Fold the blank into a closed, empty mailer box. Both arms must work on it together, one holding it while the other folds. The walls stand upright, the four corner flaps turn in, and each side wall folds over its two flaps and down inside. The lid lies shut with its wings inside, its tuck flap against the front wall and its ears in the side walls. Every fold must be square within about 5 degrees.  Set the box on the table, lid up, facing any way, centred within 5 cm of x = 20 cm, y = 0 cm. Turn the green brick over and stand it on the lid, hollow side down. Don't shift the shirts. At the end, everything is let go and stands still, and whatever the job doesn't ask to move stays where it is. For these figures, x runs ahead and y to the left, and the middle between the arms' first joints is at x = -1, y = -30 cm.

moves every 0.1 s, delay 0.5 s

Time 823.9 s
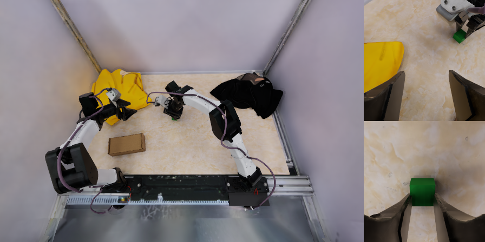C561 R484712375458590508517499599031 L434673370574527562565498424060

R501509496
R501509496
R501509496
R501496493496501500490
R501484490495502502490
R501472487493503504490
R501460484492504505490
R502454484484510514490 L515501498501505498500
R504449488478517524490 L529503496502510496500
R504443494474523533490 L542505494503515493500
R508439499472528537490 L547508491502518491500
R505436505473529540490 L548509489502519490500
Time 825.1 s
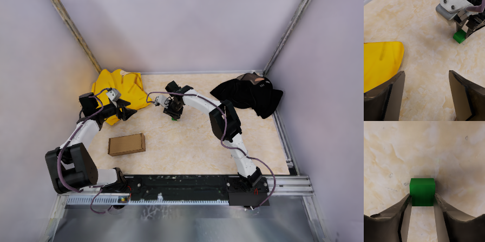C561 R484712374458590507519501598031 L434673370574527562565498424060

R498435505474529541490 L548506489503519490500
R494434504475527542490 L548504488504519490500
R494432505475527543490 L548503488504519490500
R496430509476527544490 L547502488504519490500
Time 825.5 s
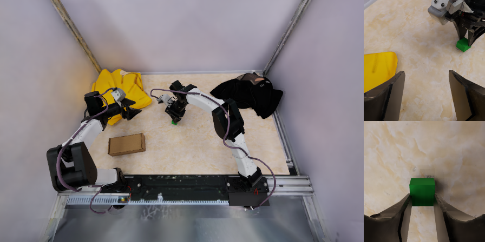C561 R486709368447585493532527591031 L442673370580524556558499418060

R498427512478528544490 L547501488504519490500
R499425515479528544490 L546501487504519490500
R501422516481527543490 L545501487504519490500
R503419517482528544490 L530498489503513492500
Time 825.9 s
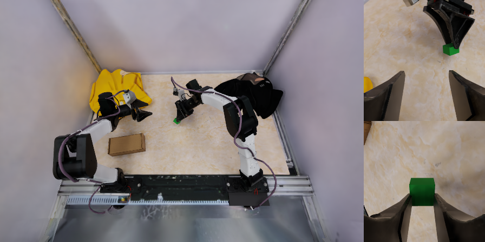C561 R489704366424564492546563563031 L457676369590516541542497409060

R508419516481529544490 L515494493503508495500
R509425515489523536490 L503489496504503497500
R509433517496517528490 L499490498503502498500
R507444517503511519490 L498494498
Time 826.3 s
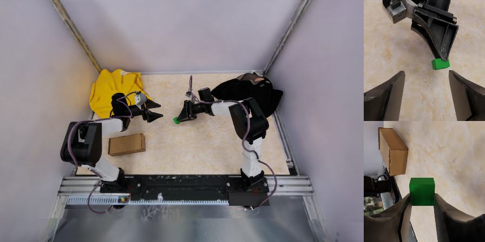C561 R490700364408538504538589524031 L472679367597507524524496403060

R506456516507507512490 L498495498
R507468513507505507490 L498497499
R507474511507504505490 L498499500
R507477510507504504490 L498499500
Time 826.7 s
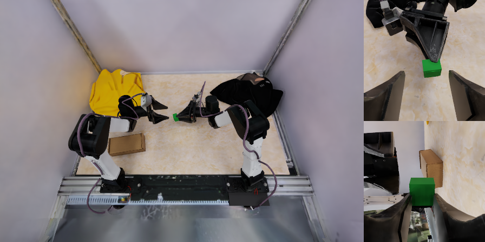C561 R490691364403515520514599495031 L478679364599502515515497401060

R507479510507504503490 L498499501
R505482507506503502490 L498500501
R503485504505501502490
R500489501504500501490
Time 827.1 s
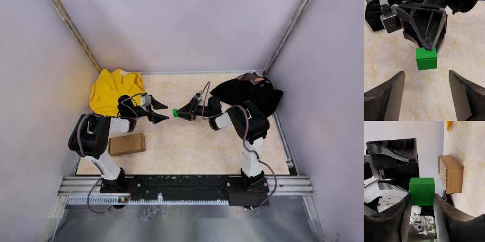C561 R490684366403505524504600493031 L479678364599500513513498401060

R499496500
hold
hold
hold
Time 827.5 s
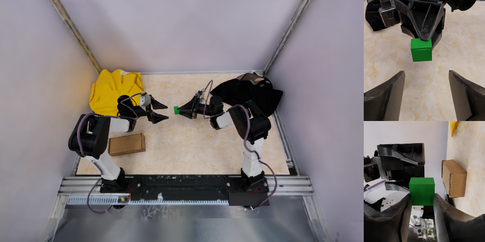C561 R491681368404502528501600496031 L478678364599500513513498401060

L510499503500499500494
L518498506500499500494
L519498506500499500495
L521498508
L520502508
L519504510497498501500
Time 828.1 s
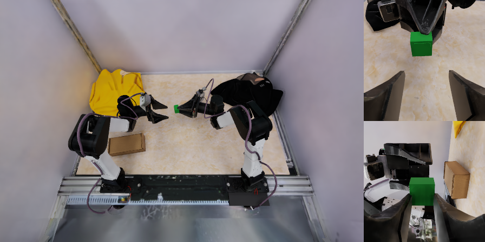C561 R492679368404500528500600499031 L478678364599500513513498401059

L518507509497498501500
L516509508496498501500
L514511507496498501500
L512510506497498501500
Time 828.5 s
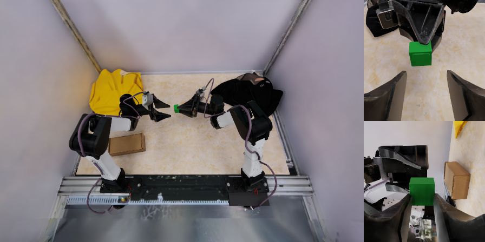C561 R492679368404500528500600499031 L481676365599500512512500401054

L512509506497498501500
L513509506497498501500
L512509505497498501500
L510510505497498501500
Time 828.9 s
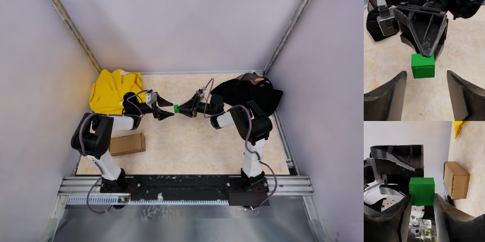C561 R492679368404501528500600499031 L486675366599499512512500401054

L507510504497498501500
L506510504497498501500
L506509504
L506509504498499501466
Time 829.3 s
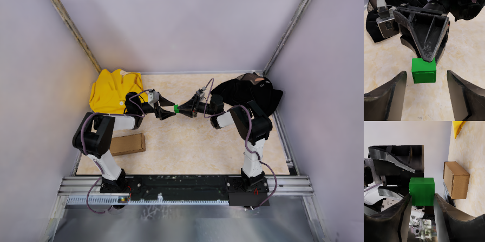C561 R492679368404501528500600499031 L488675367599499513513500401054

L505508503498499501466
L503505502499499501475
L501503500499500501490
L501503500499500501490
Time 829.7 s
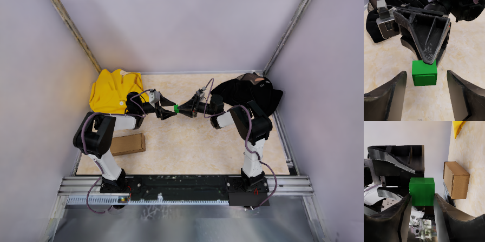C561 R492679368404501528500600499031 L489675367599500513513500401054

L501502500500500500490
L501502500
L500502500
L500502499
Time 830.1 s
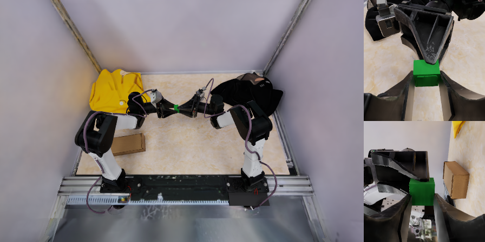C561 R492679368404501528501600499031 L490676368599500514514498401031

hold
hold
hold
hold
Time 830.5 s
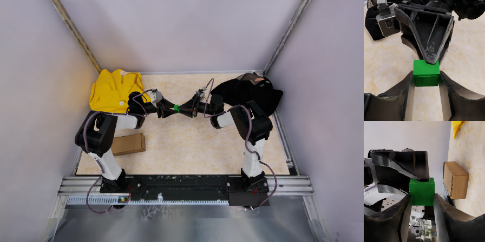C561 R492679368404501528501600498031 L490677368599501514514498401031

hold
R500499500500500501527
R500498500500500501527
R500499500500500500522
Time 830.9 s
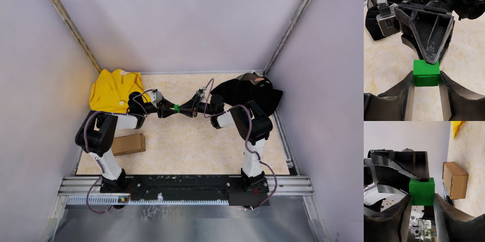C561 R492679369404501528501600499031 L490677368599500514514498401031

L499498499
R500503500 L498496499
R500503500 L499496500
R500503500 L499496500
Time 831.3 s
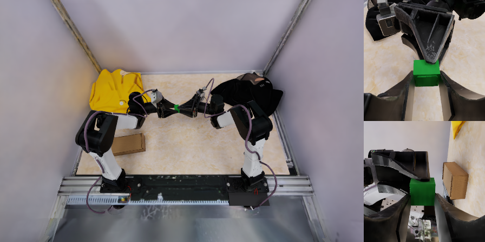C561 R492679369404501528500600499044 L491677368599501514514498401031

R500503500 L499496499
R500503500 L499496499
R512501497 L490496498
R523500494 L480496496
R532500489 L472496495
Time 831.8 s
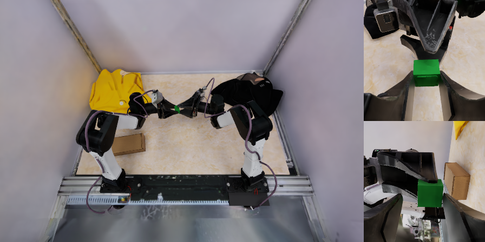C561 R492678369404500528500600500056 L491678368599501514514497401031

R539499486 L466493495
R540496483 L460495485500502513490
R538495482504498501500 L456499474498503526490
R526495483504497501500 L452503464495503537490
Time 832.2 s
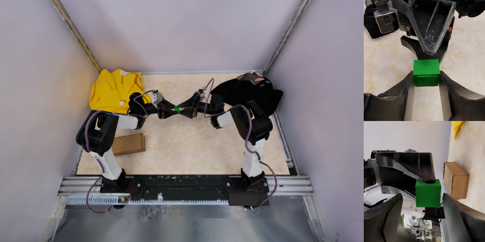C561 R492679369404501528501600498056 L490679367599501514514497401031

R514496486504497501500 L446512457492504545490
R504496489504497501500 L435526448486502553490
R502497490503497501500 L423532438483501561490
R502498491502498501500 L414528429483502568490
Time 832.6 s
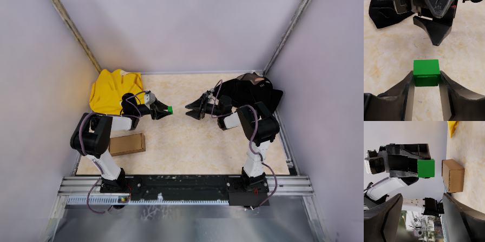C561 R503680367405503531501600495056 L480679367598505517517497402031

R502499491 L407523421483504572490
R502499493 L403521415482505575490
R502498496 L400521412480506575490
R501497499 L403520415479506572490
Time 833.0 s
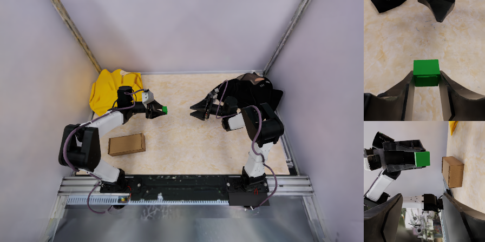C561 R508679366405501530501600497056 L474678365595524518518501402031

R501498500 L411517424479505566490
L434520445483504550490
L449523463487502539490
R501501501 L461527474491501530490
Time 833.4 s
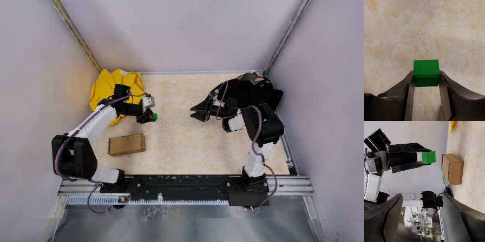C561 R508679364404501528500600498056 L458682356573565519522504403031

L468528479492500526490
L478519487495500518490
L486510494497499511490
L492504499498499505490
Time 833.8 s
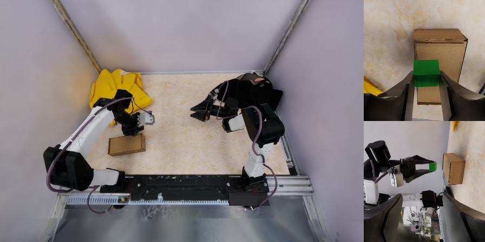C561 R508679363404500528500600499056 L437688338526596506517501402031

L496502498498499503490
L497502496497499502490
L498503495496499502490
L498502495496499501490
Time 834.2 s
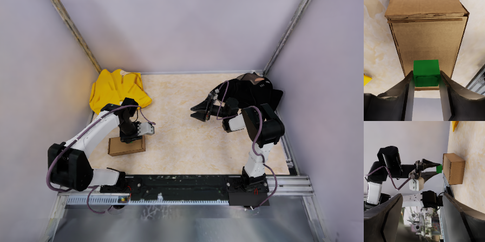C561 R508679363404500528500600499056 L429695332503600500515499401031

L499502495497499501490
L499500497
L500499497
L499499497
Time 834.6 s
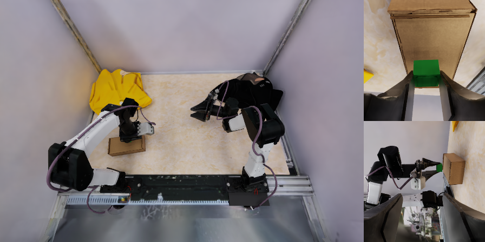C561 R508679363404500528500600499056 L428695333500600501515501401031

L499499498
L500499498
hold
hold
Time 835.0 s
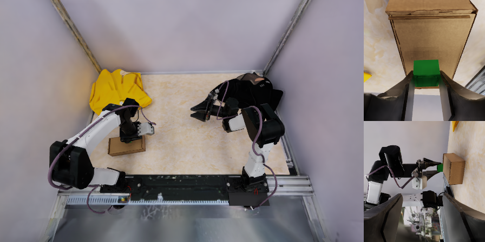C561 R508679363404500528500600499056 L428696333500600500516500401031

hold
hold
hold
L500502501
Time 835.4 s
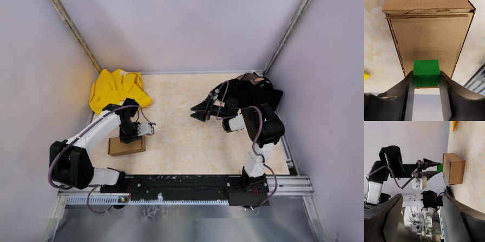C561 R508679363404500528500600499056 L427696332499600499517499401031

L500505501
L500506501
L500509501
L501510501
L501509502
L501510504
L501511505
L501510504
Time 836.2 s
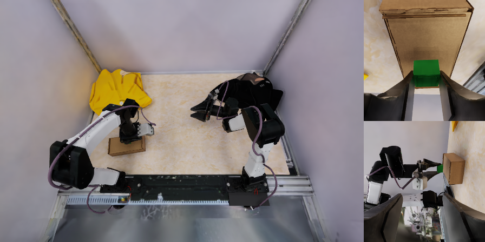C561 R508679363404500528500600498056 L427697332499600497517498401031

L501511504
L501512504
L501511504
L501512504
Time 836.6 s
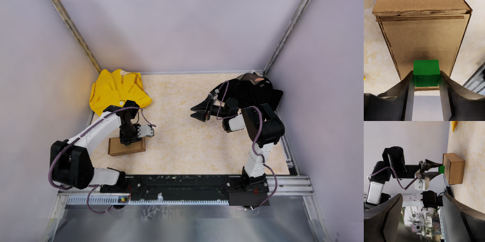C561 R508679363404500528500600498056 L427698331499600497517497401031

L501512505
L501511504
L500500500500500500490
hold
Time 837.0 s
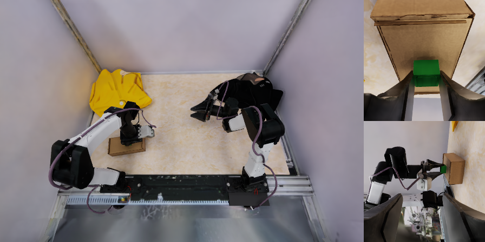C561 R508679363404500528500600498056 L427700331499600497517497401031

hold
hold
L500501502
L500501503
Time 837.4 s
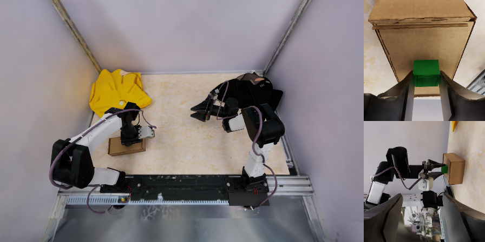C561 R508679363404500528500600498056 L427702331499600497517497401031

L500501504
L500501504
L500501505
L500502506
L500502506
L501502506
L501502505
L501502505
L501502504
L501501504
L500500500500500500490
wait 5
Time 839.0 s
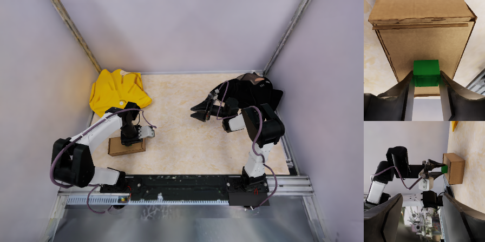C561 R508679363404500528500600498056 L427702331499600496517497401031

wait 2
L500500501
L500500502
L500500503
L499500504
L499501504
L499501505
L499501505
L499501505
L499501505
L499501505
L499501505
L499501505
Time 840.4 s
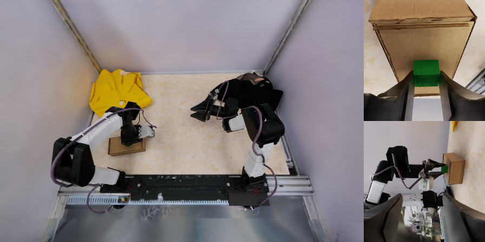C561 R508679363404500528500600498056 L427701331498600496517496401031

L500500500500500500490
hold
hold
hold
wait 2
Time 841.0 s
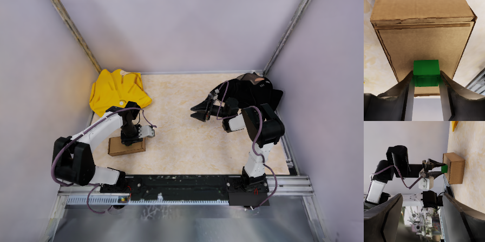C561 R508679363404500528500600498056 L427701331498600496517496401031

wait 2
R482506499510493496460
R463511498519485493460
R447516497528479489460
R436524494531474487482
R436534490530473485489
R440539490529473485500
R441541490530473484500
R442542488530473484500
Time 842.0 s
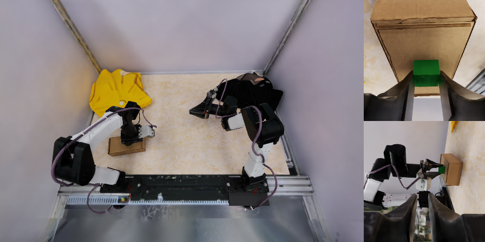C561 R504678365403500524502600509015 L427701331498600496517496401031

R444547483529473484500
R447552479527474484500
R451558477526475483500
R452560477525476483500
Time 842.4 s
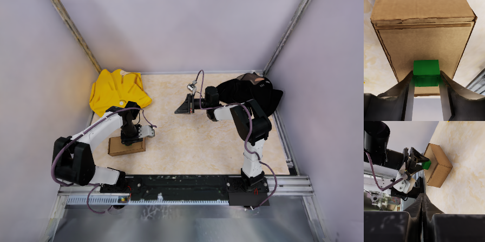C561 R485680365400507502507590542000 L427701331498600496517496401031

R453558478526476483500
R454556478527476483500
R461552478518483486500
R469548476510489489500
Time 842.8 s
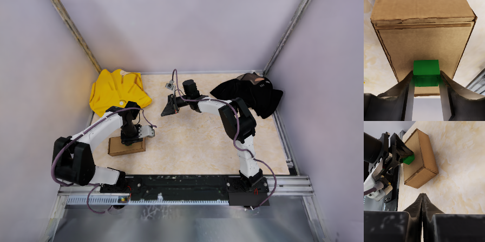C561 R466686363404521483503571570000 L427701331498600496517496401031

R476546477502494491500
R474539482500497494500
R478528488500498497500
R485519489499498498500
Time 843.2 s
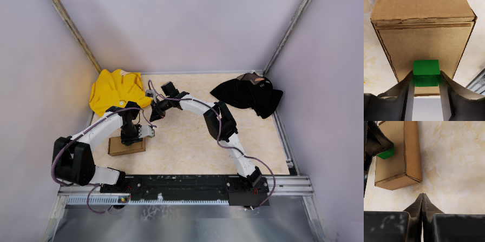C561 R449697360412538472494549587000 L427701331498600496517496401031

R491512491
R493508494
R494509494
R494510493
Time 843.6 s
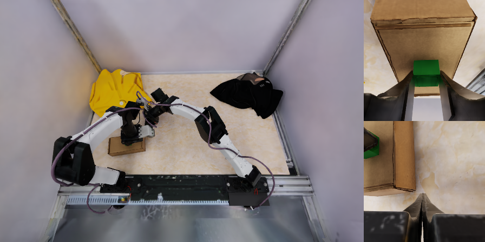C561 R441707356417546469492544589000 L427701331498600496517496401031

R494510493
R496508493
R497504495
R499499498
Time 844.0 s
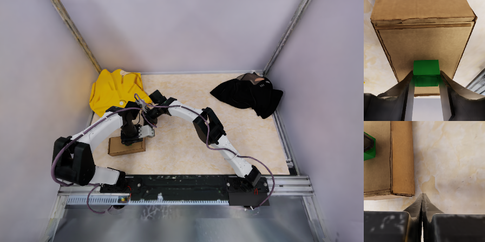C561 R440708355417547469492544589000 L427701331498600496517496401031

R500497501
R501498501
R501498501
R501498501
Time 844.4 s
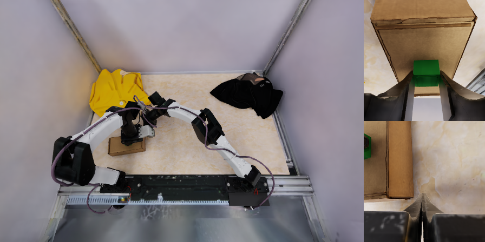C561 R438711353418548468491545589000 L427701331498600496517496401031

R501498501
R501498501
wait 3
R501500496
R500500492
R500500490
R500498488
R497491490
R497491489
R496491490
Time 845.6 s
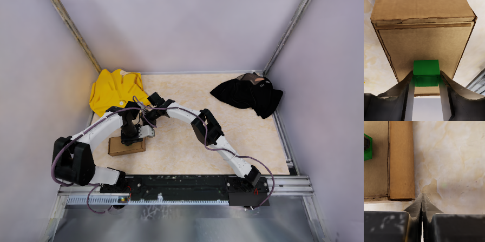C561 R438711353418548467491545589000 L427701331498600496517496401031

R497491490
R498491491
R498491490
R498491492
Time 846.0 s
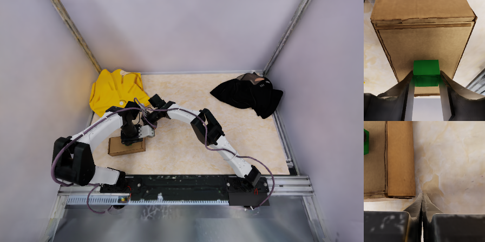C561 R439714351418548467492547588000 L427701331498600496517496401031

R498491493
R498491495
R498491496
R498491495
